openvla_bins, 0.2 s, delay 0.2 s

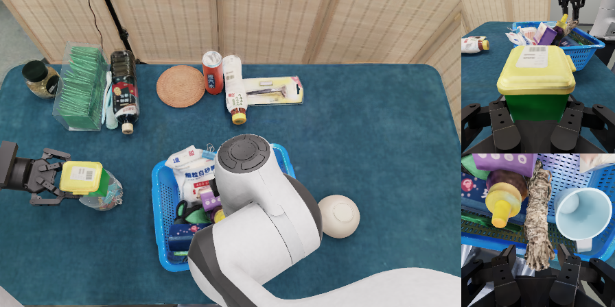R 43 177 686, 8 55 83, 92 -37 15, 55. L -365 67 770, 92 17 35, -2 92 -39, 57. Camera 854, 0 -38 -92

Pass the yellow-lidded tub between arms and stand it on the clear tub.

129 133 136 128 128 128 152 128 128 128 128 128 128 114
